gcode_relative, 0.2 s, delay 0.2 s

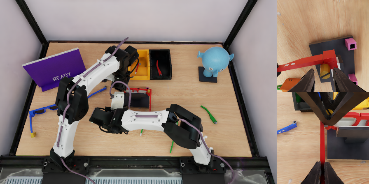R 259 77 106, 81 -2 -59, -2 -100 0, 5. L 337 65 126, -1 0 -100, 97 -26 -1, 24. Camera -164 -6 964, 50 -1 -87, 0 -100 1

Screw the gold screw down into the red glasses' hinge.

T1 G91 G1 X0.0 Y0.0 Z0.0 A0.0 B0.0 C0.0 S0.0
T2 G91 G1 X-0.1 Y-0.3 Z0.4 A0.3 B0.3 C-0.1 S24.6
